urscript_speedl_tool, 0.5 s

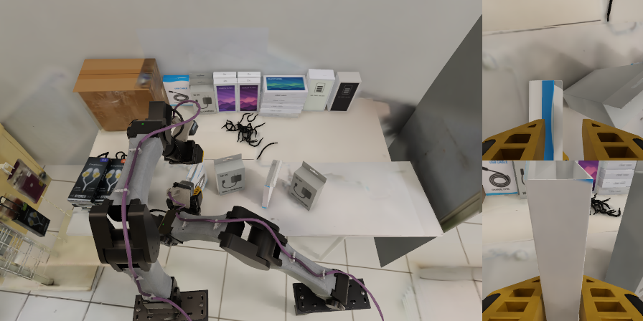R -161 803 407, 26 19 95, 97 -4 -25, 16. L -148 711 467, 40 87 30, 91 -34 -21, 22. Camera 895, -1 84 54, 100 1 0

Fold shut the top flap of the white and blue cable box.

speedl(in_tool([-0.002, -0.001, 0.003, 0.00, 0.01, 0.02]), a=5) # right
rq_move(222) # right
speedl(in_tool([-0.007, 0.008, 0.014, -0.01, -0.01, 0.01]), a=5) # left
rq_move(223) # left
